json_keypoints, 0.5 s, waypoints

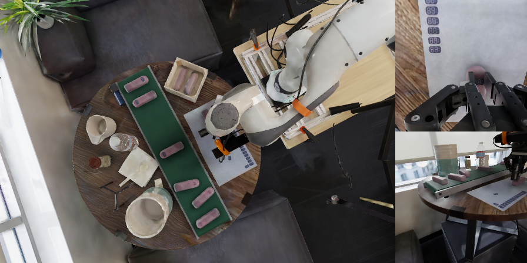R 414 49 40, 0 0 -100, 100 3 0, 16. Camera 510 96 963, -3 -7 -100, -89 45 0
{"arm": {"points": [413.9, 49.2, 159.8, 395.8, 48.4, 39.8, 432.0, 49.3, 39.8]}}

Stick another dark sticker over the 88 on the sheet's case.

{"arm": {"points": [413.8, 49.2, 159.8, 381.7, 48.0, 39.8, 446.0, 49.7, 39.8]}}
